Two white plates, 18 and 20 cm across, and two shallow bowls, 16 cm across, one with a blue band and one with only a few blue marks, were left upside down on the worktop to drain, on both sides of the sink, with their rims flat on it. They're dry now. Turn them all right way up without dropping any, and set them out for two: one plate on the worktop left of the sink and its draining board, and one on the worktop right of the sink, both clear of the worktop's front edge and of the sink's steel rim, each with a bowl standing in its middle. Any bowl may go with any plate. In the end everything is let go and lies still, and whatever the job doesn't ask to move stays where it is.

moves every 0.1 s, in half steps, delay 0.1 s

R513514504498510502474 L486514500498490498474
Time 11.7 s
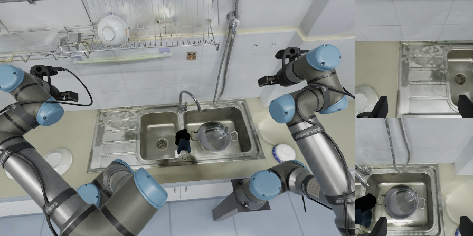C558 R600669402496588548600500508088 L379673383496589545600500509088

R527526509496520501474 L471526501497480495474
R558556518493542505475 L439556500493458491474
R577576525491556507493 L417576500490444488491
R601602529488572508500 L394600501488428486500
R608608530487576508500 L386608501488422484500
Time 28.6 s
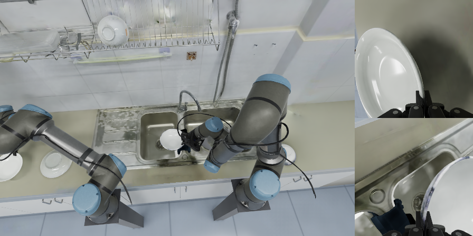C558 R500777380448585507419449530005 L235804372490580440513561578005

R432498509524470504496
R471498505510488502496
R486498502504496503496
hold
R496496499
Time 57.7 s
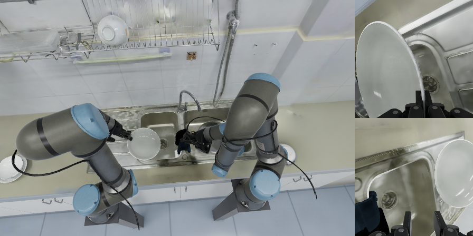C558 R506767379431572512429430512031 L431778388548588494416548525005

L628504509482490461495
L592502507487494471495
L570502504489494478495
L534502502494496489495
L516502501
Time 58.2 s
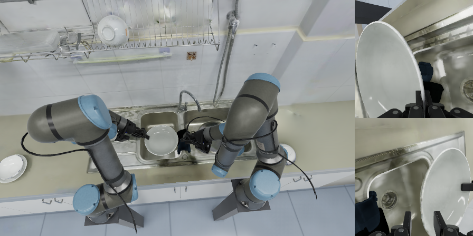C558 R506767379431572512429430512031 L455778390569571488430570512005

hold
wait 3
R490510509
R481520517498500500500
R468534521
R463540516
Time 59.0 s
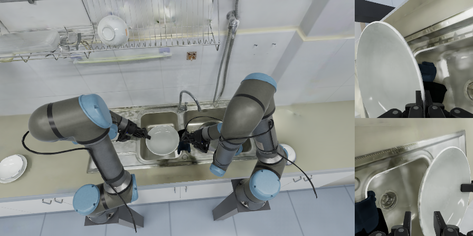C558 R503770381431572511429430513031 L455779390570571488430571511005

R460542510
R462540508
R471530505
R479524505
R488512500500500500470
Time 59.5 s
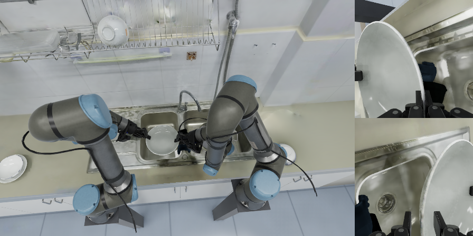C558 R496779383431572511429430513031 L455779390570571488430571511005

R494506501500500500470
R498500500500500500471
R498500500500500500489
hold
hold
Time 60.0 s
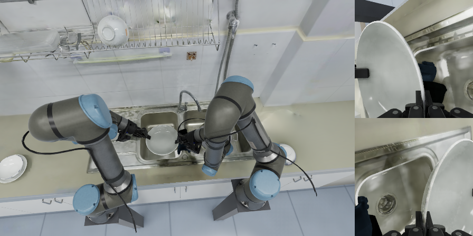C558 R495780383432572511429431513005 L455779390570571488430571511005

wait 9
L500498498500502500526
L498498498500500500526
L490490500500500500526
L481482503502500500514
L460458508
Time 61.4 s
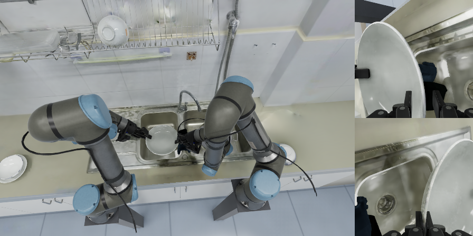C558 R495779383432572511429431513005 L455778390570570488430571511030

L445440511
L441410512500500502540
L448396510500500502540
R517502497498496498496 L454382509502500502540
R534502493497494495496 L456380509502500500540
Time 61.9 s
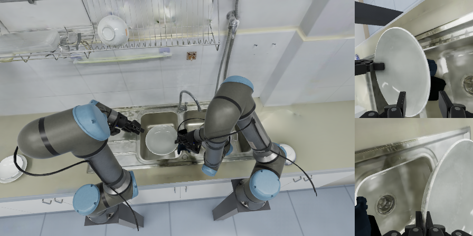C558 R495779383431572511429431513005 L443757392570571488430571511058

R577506490495490491496 L467406505502500500530
R603508489494488489496 L475434504500500500517
R639514491492486487496 L488472500
R651516495490488484496 L494486501
R662518501492494487496
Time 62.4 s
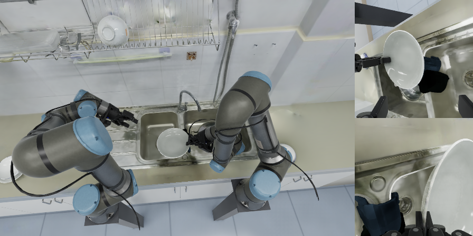C558 R516782381437578501423437509005 L438743393570570488431571511088

R661516505492498488496
R663516507493504491496
R663516509493508491496
R661516507497516493496
R661516509497520493496
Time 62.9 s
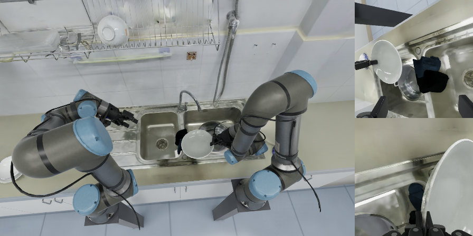C558 R557786382444583498418445515005 L438743393570571488430571512088

R655512506499526496496
R651510507501528496496
R651506505503534496496
R657504504505540497496
R663500505507548497496
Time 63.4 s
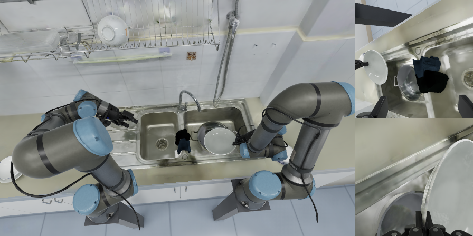C558 R593788384449585512422448535005 L438743393570571488430571512088

R664500503507550497496
R664498503507552497496
R664498503507554497496
R664496501509554497496
R664496503508554499496
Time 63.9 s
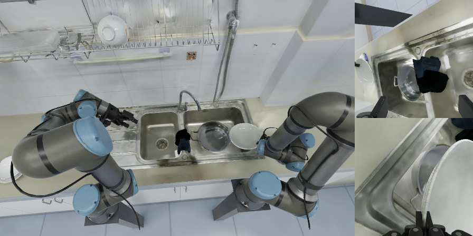C558 R631787385461584537441446561005 L438743393570571488430571512088

R662496501508552499496
R662496499508552501496
R663498495508550501496
R663502493508548503496
R662508491510546504496
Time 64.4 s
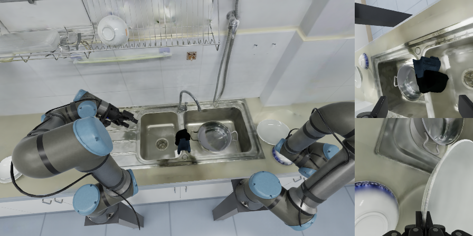C558 R666787385478581554467442574005 L438743393570571488430571512088

R660512486510544504496
R655520483510540504496
R647526480508536503496
R646538476508536503496
R648546474506536503496
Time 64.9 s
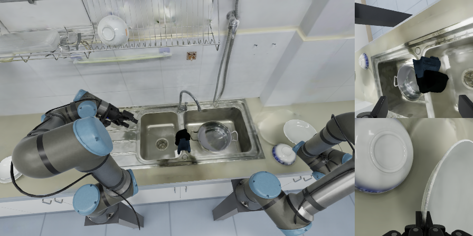C558 R705791382498576565496435576005 L438743393570571488430571512088

R638554472506532503496
R624556474504528501496
R589548478502520500496
R561536484500516500496
R526518490500508500496
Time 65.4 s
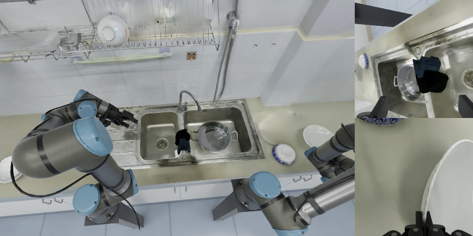C558 R730802377510574566512433574005 L438743393570571488430571512088

R511508494
hold
R499502496
R498502498
R498502498
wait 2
R500516498498500502496
R500528500
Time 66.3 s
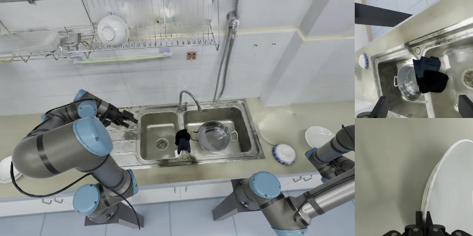C558 R732803376512574566513433573005 L438743393570571488430571512088

R500538500
R500536502498500502496
R500530502
R499524504
R499514504500500500518
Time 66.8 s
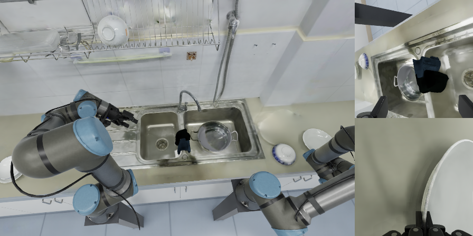C558 R732811376511576564514435575005 L438743393570571488430571512088

R501506504500500500518
R502500502500500500518
hold
hold
hold
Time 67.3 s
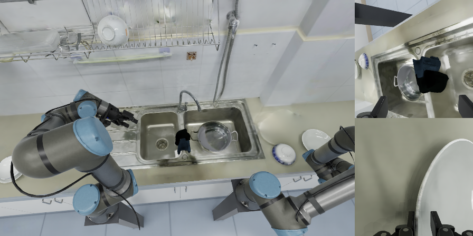C558 R732812376511576564514435575023 L438743393570571488430571512088

R498488489
R496472477
R492452462500508502539
R491442456499514506539
R488450463499540518537
R484462477497560528524
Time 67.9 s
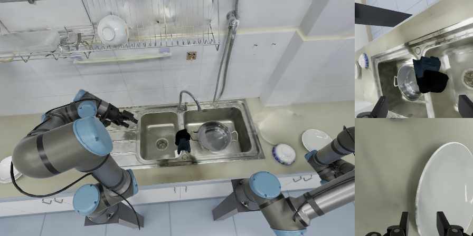C558 R730804370512577563521436574045 L438743393570571488430571512088

R474474496498578536510
R469474505500580536500
R461478514502586537500
R456480519502590537500
R451482524504588535500
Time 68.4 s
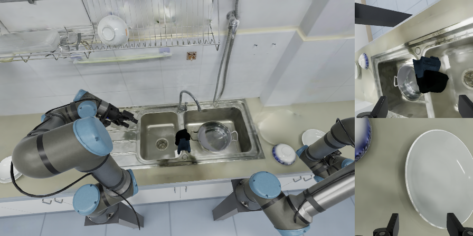C558 R723798370525583550576451542062 L438743393570571488430571512088

R453484527505584533500
R451486528507582530500
R451488528506582527500
R447490526506582525500
R449490526506582523500
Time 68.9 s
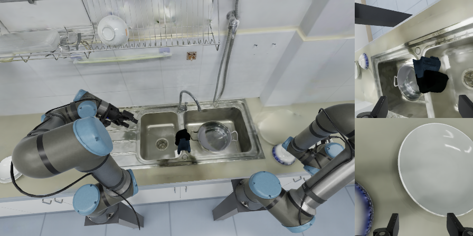C558 R711796376533588534594473479062 L438743393570571488430571512088

R447492526509582522500
R447492526509582522500
R443494525509582520500
R443494527507582517500
R441496527508582515500
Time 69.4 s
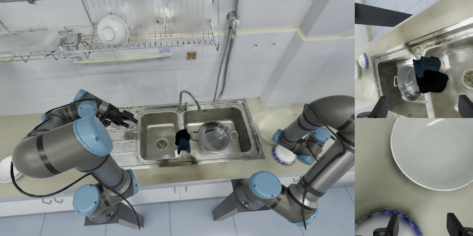C558 R697795382533593515559492419062 L438743393570571488430571512088

R441496527508582515500
R437496528508588515500
R434498530508592513500
R434502530508592512500
R434508530506588511500
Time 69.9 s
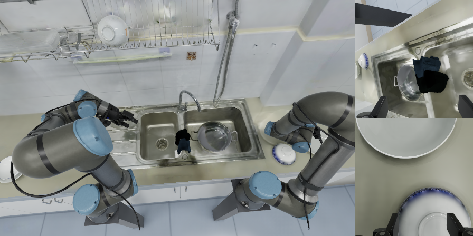C558 R684795387527596500499500400062 L438743393570571488430571512088

R434516530506588511500
R432522529504590511500
R439534526503584509500
R443538523501576506500
R461534516501554504500
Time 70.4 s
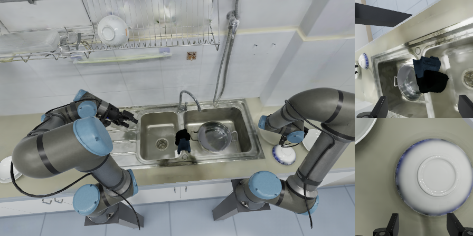C558 R668801394514598488430501428062 L438743393570571488430571512088

R472526511502538502500
R489514506500516502500
R495506503500506500500
hold
hold
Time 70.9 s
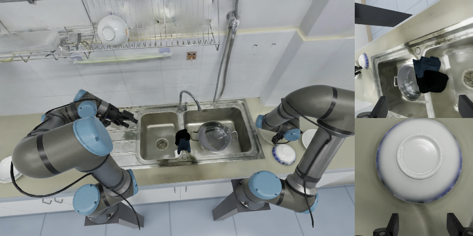C558 R664804396511598486420500441062 L438743393570571488430571512088

hold
hold
R497516508
R494532513500502500500
R493558519
R493568519
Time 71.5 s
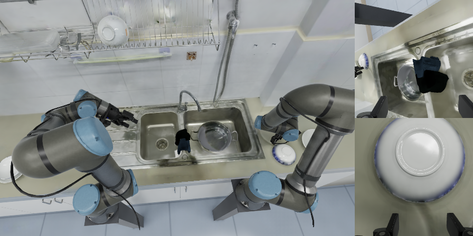C558 R664808397511598486419500441062 L438743393570571488430571512088

R502562502
R510544488
R521520469
R526506464498502500500
R534496453493502495500
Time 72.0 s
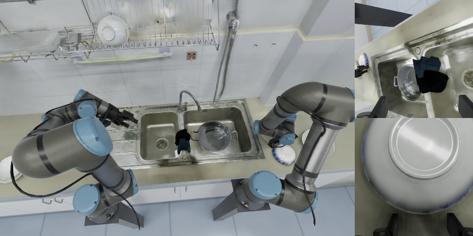C558 R665818395510598486419500441062 L438743393570571488430571512088

R539494448487500492500
R545494439484500487500
R549494435484500487500
R547494435484500487500
R545494439484500489500
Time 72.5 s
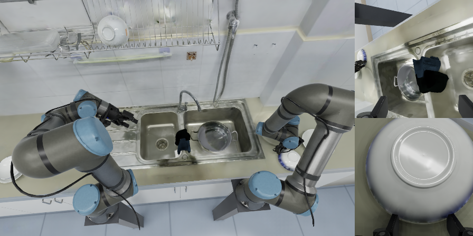C558 R675818382518595475419500442062 L438743393570571488430571512088

R537496449486500489500
R531496461489500492500
R516498478495500495500
R506498489
hold
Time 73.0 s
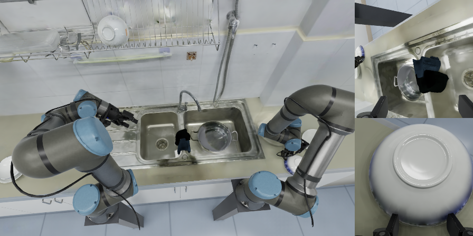C558 R682817373524591467419500441062 L438743393570571488430571512088

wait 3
R508498491
R515498480
R523496471
R523496471
R517486481
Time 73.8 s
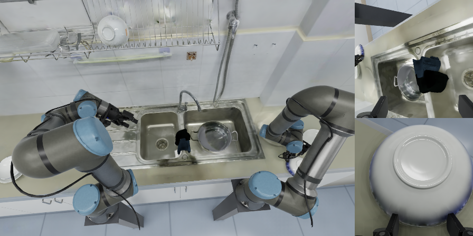C558 R684816369524591467419500441062 L438743393570571488430571512088

R510478488
R501450492506498503472
R499430492513496508472
R497422471540488517474
R498432449563482525492
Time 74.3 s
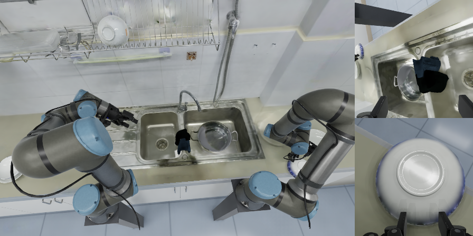C558 R686805366520595477421502439034 L438743393570571488430571512088

R497444420581476524500
R496450416584474520500
R491468405585472510500
R489480407586474504500
R491502411584480496500
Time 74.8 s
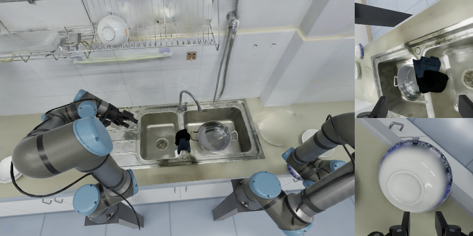C558 R684795346505589545432536436034 L438743393570571488430571512088

R493514418583484491500
R498536427584492484500
R501546431587496478500
R507562444587506474500
R516568454586512472500
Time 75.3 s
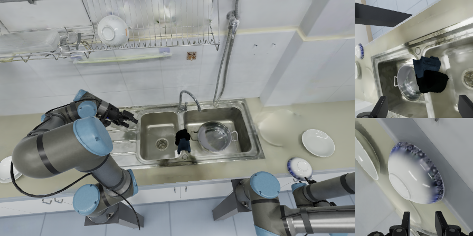C558 R684801331508546589443575466034 L438743393570571488430571512088

R523574471582520469500
R532574481581524465500
R533570495579526463500
R542566501580530461500
R533556512576522456500
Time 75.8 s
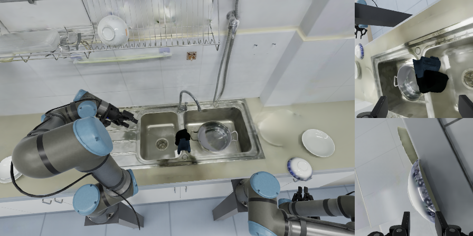C558 R692819326527470592471588537034 L438743393570571488430571512088

R526546516573518453500
R509522522563508450500
R498506524557500451500
R489494518537494460500
R489494514525494470500
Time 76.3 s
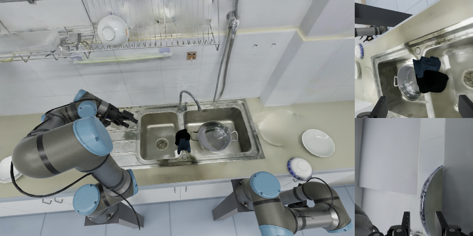C558 R695823330513426565502566575034 L438743393570571488430571512088

R493496505509498485500
R497498504503500494500
hold
hold
hold
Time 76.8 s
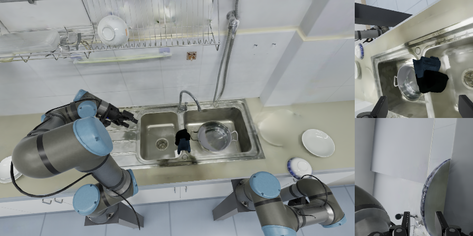C558 R693823331505420560506560579034 L438743393570571488430571512088

hold
R503488509
R503474519
R503460531
R504454535
R503462529
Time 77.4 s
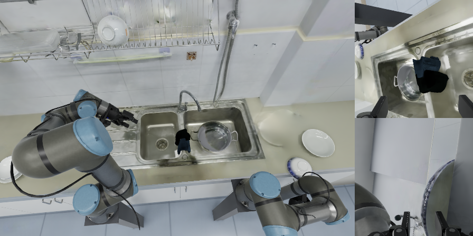C558 R694817336505420560507561579034 L438743393570571488430571512088

R503472521
R500486510502500500466
R501492506502500500466
R500498502500500500468
R500500500500500500486
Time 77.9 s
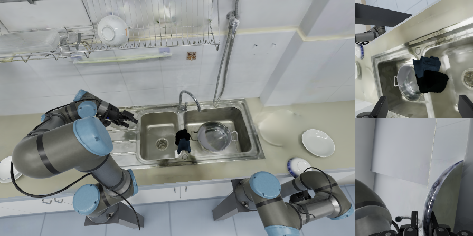C558 R694813338505420560507560580011 L438743393570571488430571512088

R500500502498500500494
R500502500500500500494
R500502500500500500494
hold
hold
